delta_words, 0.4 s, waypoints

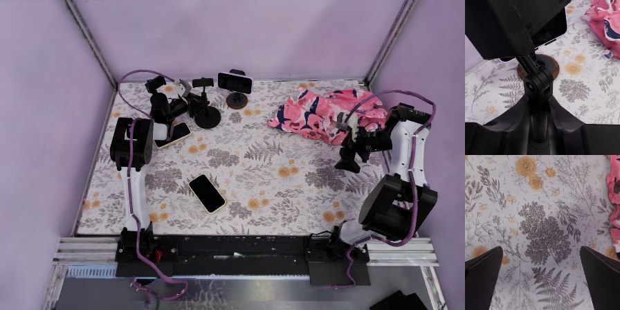R 314 771 442, -65 70 29, 39 -1 92, 86. L -135 843 737, 83 -1 55, 55 0 -83, 17. Camera 955, -3 87 50, 100 3 0

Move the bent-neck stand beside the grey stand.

R left 10 down 1 away 6 tipaway 1 tipleft 1 close 31 L right 0 ccw 1 tipleft 1 open 39
